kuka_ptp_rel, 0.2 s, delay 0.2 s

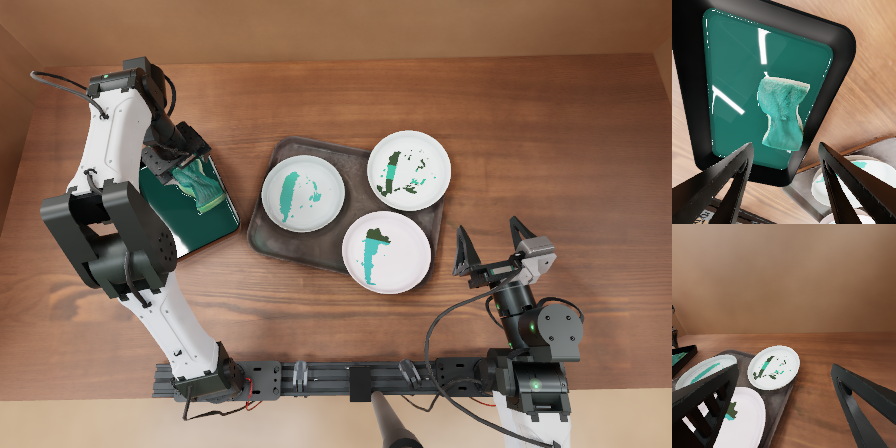R joints -1 2 1 0 -11 5, 242 -218 195, 98 18 -2, 17 -98 -9, 95. L joints 12 125 109 -75 -1 -30, 415 340 97, -2 1 -100, 67 -74 -2, 68. Camera 61 32 794, 31 1 -95, -2 -100 -1

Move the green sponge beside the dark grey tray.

L: PTP_REL {A1 0.07, A2 -0.02, A3 -0.08, A4 -0.01, A5 0.01, A6 0.05}
L: GRIP(67.1)
